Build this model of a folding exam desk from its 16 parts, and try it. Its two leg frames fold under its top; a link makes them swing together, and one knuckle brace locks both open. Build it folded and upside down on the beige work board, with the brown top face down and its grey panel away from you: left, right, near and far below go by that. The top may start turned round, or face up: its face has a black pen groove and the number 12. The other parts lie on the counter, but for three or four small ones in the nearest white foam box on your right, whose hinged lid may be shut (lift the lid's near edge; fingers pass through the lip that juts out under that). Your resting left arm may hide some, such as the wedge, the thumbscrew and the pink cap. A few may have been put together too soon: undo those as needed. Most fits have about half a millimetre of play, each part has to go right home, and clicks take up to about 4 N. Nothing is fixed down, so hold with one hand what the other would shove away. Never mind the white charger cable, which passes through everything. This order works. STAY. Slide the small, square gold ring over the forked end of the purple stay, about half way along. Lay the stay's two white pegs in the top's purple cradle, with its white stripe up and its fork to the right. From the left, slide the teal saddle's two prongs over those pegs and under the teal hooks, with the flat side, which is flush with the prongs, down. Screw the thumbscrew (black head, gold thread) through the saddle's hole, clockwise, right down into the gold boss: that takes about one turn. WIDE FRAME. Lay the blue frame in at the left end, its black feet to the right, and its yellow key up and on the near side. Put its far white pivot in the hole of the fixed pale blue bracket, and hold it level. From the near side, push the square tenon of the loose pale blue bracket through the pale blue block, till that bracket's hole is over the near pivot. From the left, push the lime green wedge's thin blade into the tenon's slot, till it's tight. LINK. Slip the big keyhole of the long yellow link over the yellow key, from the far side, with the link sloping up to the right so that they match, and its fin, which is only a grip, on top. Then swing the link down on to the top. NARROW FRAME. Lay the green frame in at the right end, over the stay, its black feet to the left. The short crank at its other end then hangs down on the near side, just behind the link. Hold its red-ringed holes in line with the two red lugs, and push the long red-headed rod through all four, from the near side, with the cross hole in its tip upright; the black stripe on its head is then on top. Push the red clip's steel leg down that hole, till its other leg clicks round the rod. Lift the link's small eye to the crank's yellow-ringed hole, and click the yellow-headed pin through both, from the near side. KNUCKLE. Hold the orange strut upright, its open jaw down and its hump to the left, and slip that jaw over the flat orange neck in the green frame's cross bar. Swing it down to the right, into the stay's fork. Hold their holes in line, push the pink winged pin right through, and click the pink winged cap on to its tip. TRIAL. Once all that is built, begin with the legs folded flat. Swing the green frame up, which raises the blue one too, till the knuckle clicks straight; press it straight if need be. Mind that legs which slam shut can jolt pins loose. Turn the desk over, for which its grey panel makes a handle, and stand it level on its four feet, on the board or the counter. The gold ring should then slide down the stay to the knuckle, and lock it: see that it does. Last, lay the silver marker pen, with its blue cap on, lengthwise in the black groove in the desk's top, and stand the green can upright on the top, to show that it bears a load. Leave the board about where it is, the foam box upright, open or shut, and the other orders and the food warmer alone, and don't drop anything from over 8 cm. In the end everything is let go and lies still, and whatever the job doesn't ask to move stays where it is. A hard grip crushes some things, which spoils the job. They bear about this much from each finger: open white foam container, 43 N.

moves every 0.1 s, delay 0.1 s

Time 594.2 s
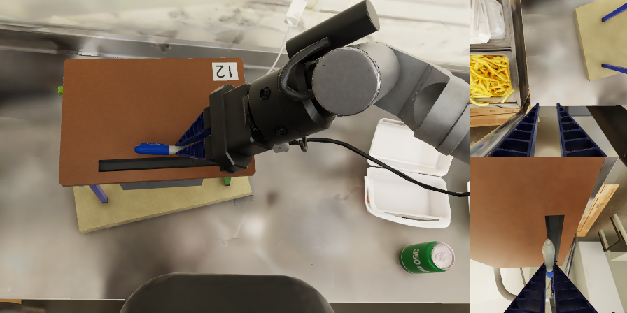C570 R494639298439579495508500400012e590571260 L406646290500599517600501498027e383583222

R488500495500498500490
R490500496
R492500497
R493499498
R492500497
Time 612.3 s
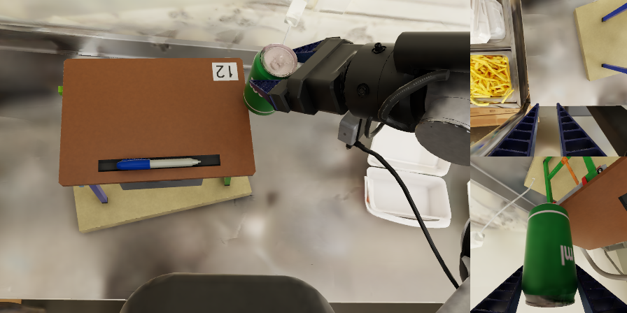C570 R524623325450575544434500425066e607609261 L406646290500599517600501498027e383583222

R478497494501497501490
R470497492501496500490
R463498488501494500490
R478497494501496501490
R478498494501496501490
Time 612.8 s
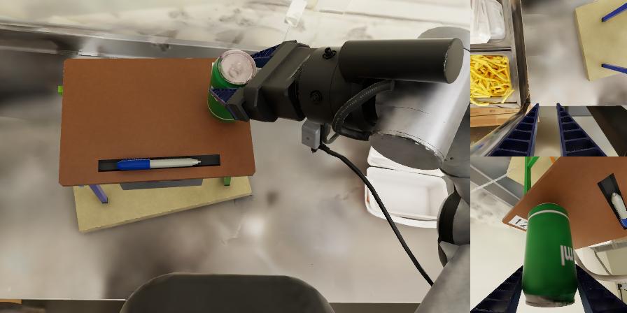C570 R511624322447575540439500421066e599610267 L406646290500599517600501498027e383583222

R470498492501496501490
R466498490501495501490
R478497494502496500490
R482497496501497500490
R483496496
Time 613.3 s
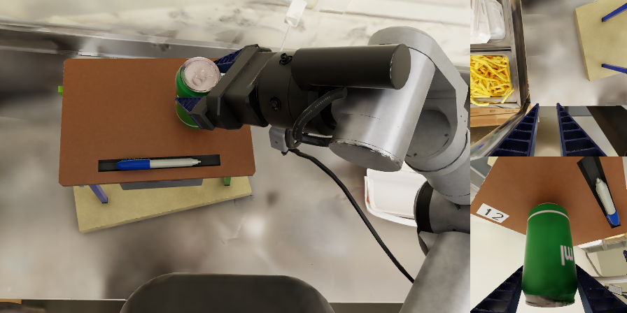C570 R498625319445575537445500417066e592610272 L406646290500599517600501498027e383583222

R483497496501498501490
R486497497
R488497497501498501490
R490496498
R492496499501499501490
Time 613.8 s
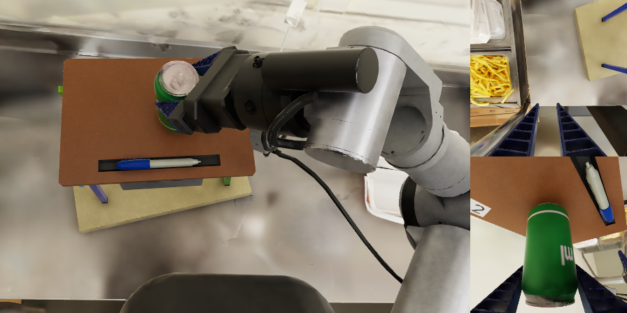C570 R492625317444575535447500415066e588610275 L406646290500599517600501498027e383583222

R492495499501499501490
R492496499
R492496499500499501490
R495496500
R497496500
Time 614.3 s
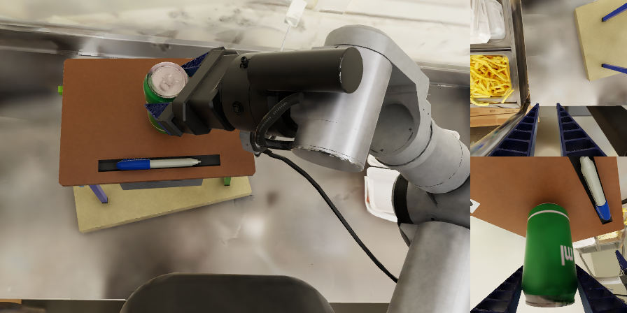C570 R489625316443575534448500414066e586610276 L406646290500599517600501498027e383583222

R499496500
R499496500
R499496501
R499496501
R499496500
R499497500
hold
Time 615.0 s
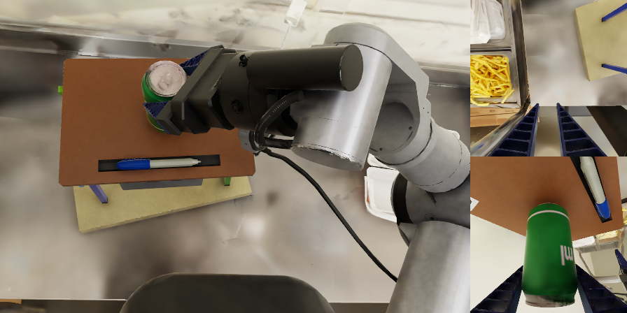C570 R489624316443574535448500414066e586610276 L406646290500599517600501498027e383583222

hold
hold
R500503500
R499506500
R500506500
R500506499
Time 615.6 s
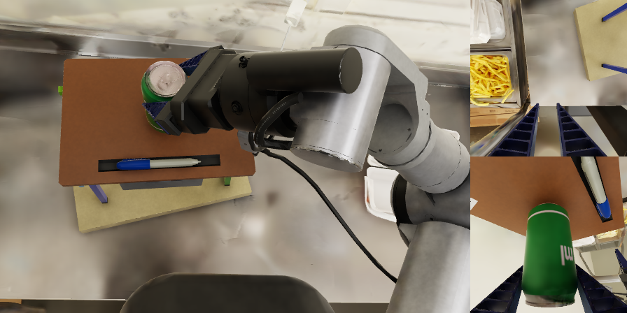C570 R489625316442574535448500414066e586611276 L406646290500599517600501498027e383583222

R499508499
R499507500
R499507500
R499507500
R500507499
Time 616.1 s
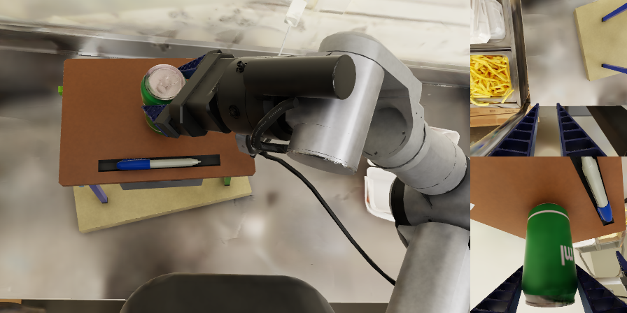C570 R488627317442574535448500414066e586612276 L406646290500599517600501498027e383583222

R501506499
R502506499
R502506499
R502506499
R500500500500500500490
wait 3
R500501500500500500522
R500501500500500500522
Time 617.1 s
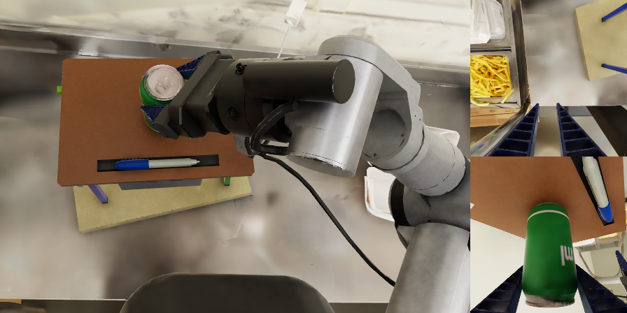C570 R488627317442573535448500414076e586612275 L406646290500599517600501498027e383583222

R500501500500500500519
hold
hold
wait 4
R508489495
R517479490
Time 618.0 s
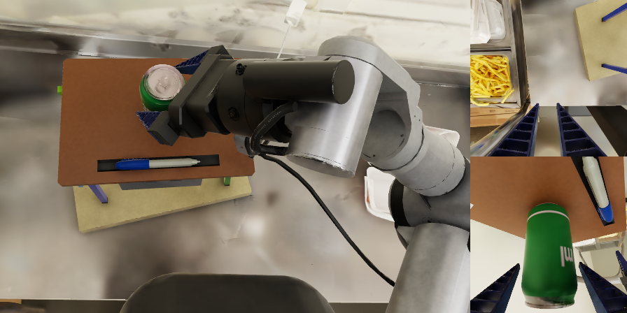C570 R489626315442573535449500414087e587611275 L406646290500599517600501498027e383583222

R521473490
R521474490
R521473489
R521473489
R512484494
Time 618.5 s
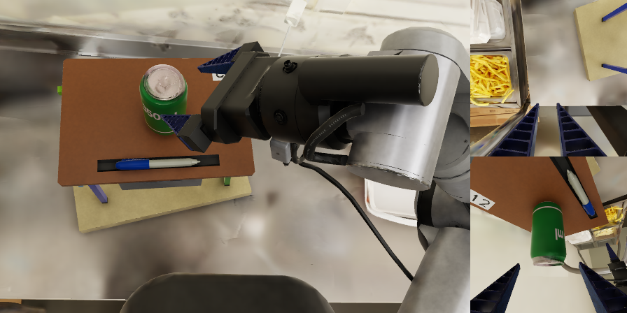C570 R500612309442573535449500414087e592606272 L406646290500599517600501498027e383583222

R504494499
hold
hold
hold
hold
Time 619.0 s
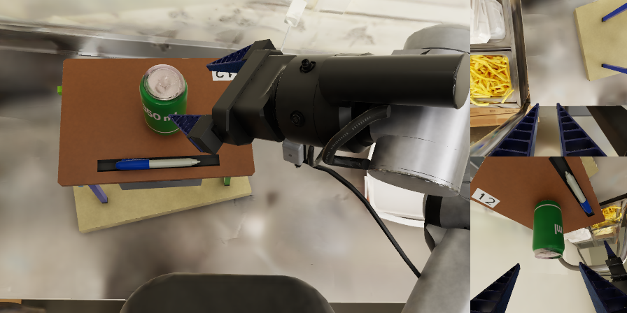C570 R500612309442573535449500414087e593605271 L406646290500599517600501498027e383583222

hold
hold
hold
hold
hold
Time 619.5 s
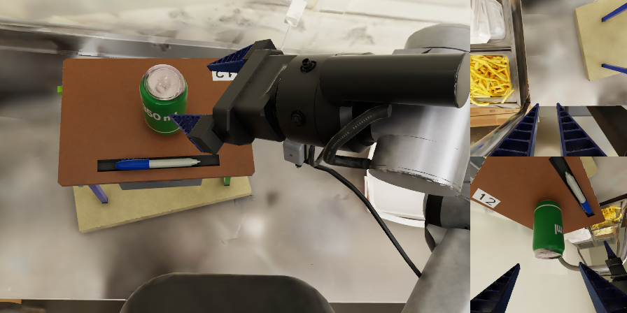C570 R500612309442573535448500414087e593604271 L406646290500599517600501498027e383583222

hold
hold
hold
hold
hold
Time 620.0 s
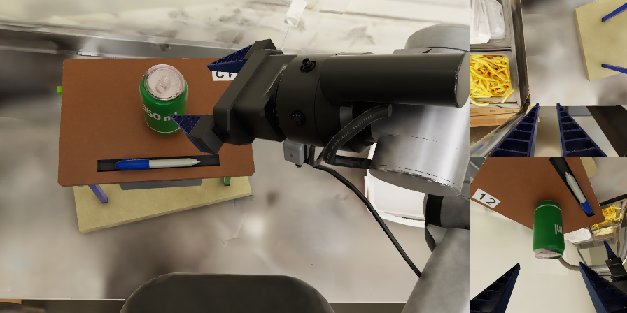C570 R500612309442573535448500414087e593604271 L406646290500599517600501498027e383583222

done
